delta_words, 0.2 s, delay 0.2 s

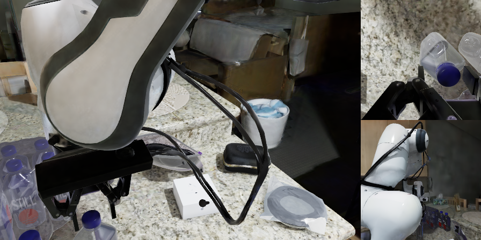R -146 371 348, 0 100 0, -90 0 -44, 56. Camera 541, 0 47 88, 100 0 0

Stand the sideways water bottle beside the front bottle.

R left 12 up 64 away 44 tipaway 0 close 1
